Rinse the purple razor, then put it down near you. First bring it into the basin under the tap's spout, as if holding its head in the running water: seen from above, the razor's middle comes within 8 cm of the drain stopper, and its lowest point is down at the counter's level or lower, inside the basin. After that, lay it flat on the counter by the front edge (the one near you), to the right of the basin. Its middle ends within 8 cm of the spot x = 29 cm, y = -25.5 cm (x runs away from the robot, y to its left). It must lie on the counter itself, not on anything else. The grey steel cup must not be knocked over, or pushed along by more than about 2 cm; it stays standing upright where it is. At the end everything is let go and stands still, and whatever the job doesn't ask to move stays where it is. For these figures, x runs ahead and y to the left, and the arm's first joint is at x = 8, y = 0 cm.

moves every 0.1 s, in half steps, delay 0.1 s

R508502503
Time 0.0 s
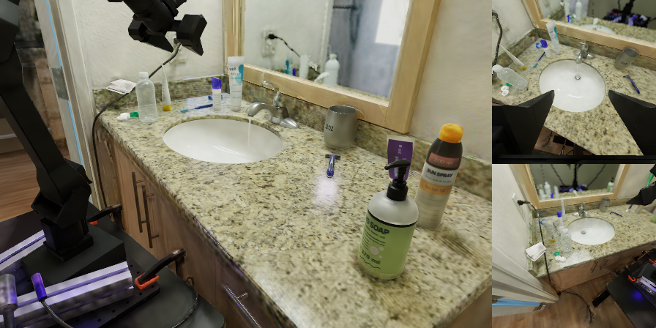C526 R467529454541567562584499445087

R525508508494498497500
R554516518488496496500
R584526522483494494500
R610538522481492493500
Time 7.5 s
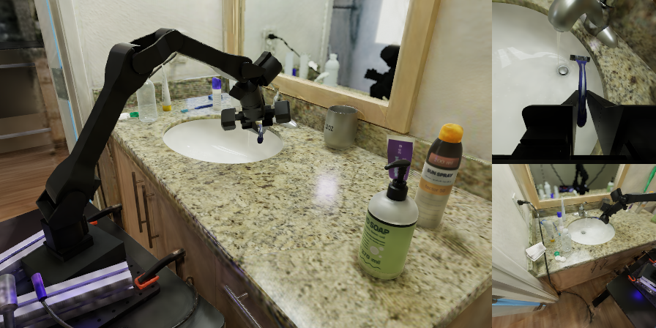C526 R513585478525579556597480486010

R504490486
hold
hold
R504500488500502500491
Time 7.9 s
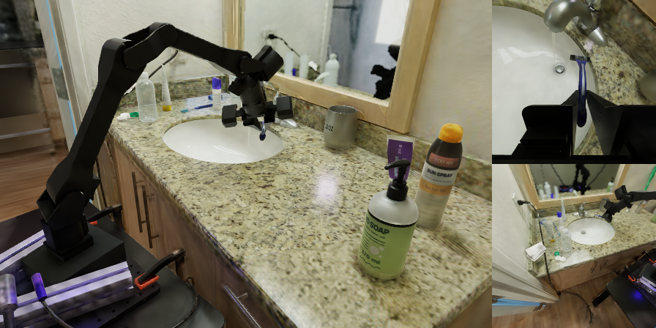C526 R514584476526579556597479485010

R514496458500508500491
R522492416500516502491
R528490377498524502491
R524492344496530501491
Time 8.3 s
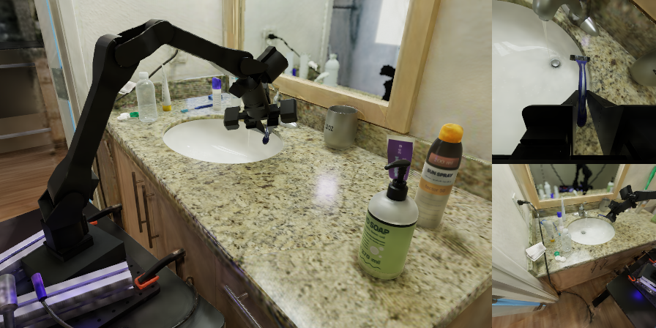C526 R518582461531579553595480476010

R513496322496536501491
R494500311498538502491
R477508309498540502491
R457516318496540501491
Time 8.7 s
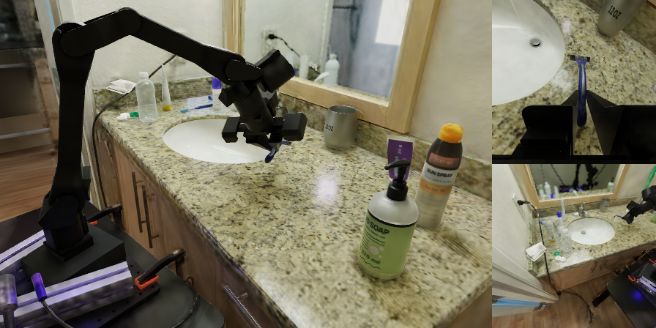C526 R517581423543580541585479452010

R443524332495540503491
R434528353497536504491
R433530377498532502491
R438532408498528502491
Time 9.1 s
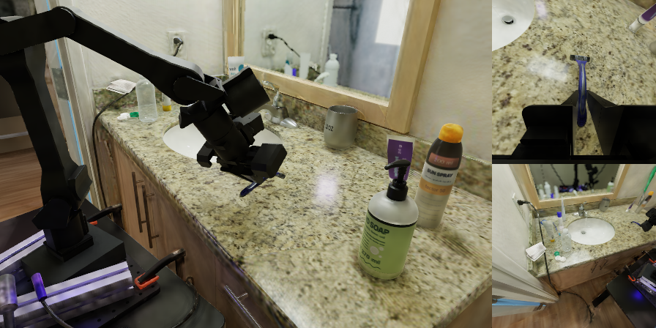C526 R504585393550582528571480432010

R450526436498520502491
R471516464500512500491
R488506486
hold
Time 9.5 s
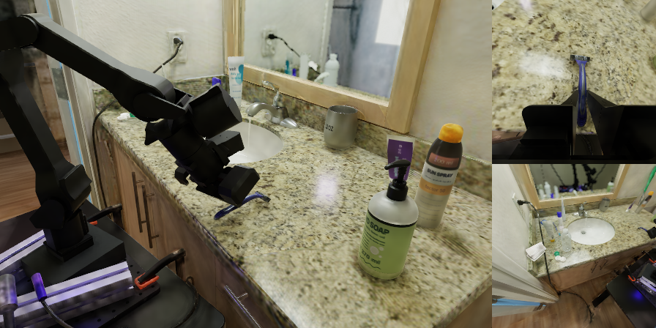C526 R498588384553582522564479426010

hold
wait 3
R500506502
R500512502
R500518500
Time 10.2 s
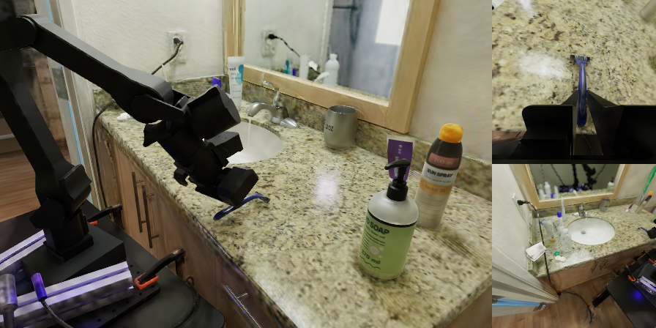C526 R498589384553582522564479426010

R500518500
R500516500
R500512500
R500506500500500500517
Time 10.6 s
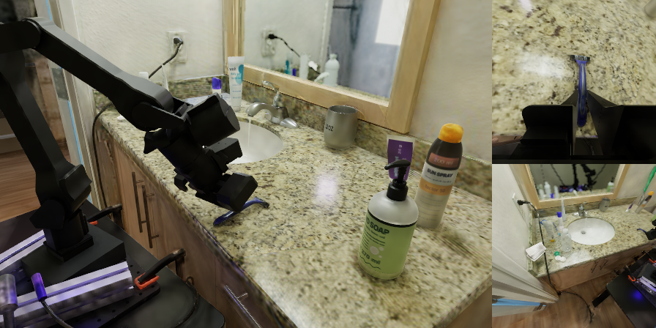C526 R498592384553582522564479426010

R498502500500500502517
R498498498500500502524
R500492498500502500505
R492480497500500500516
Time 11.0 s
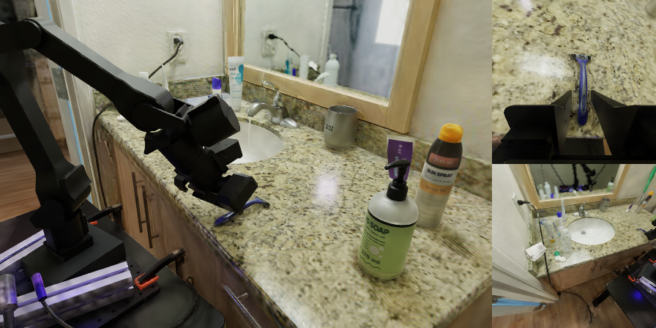C526 R497591384553582522564479426034

R488462496500500500512
R483440492500500500520
R477426491500500500512
R479432491500500500508
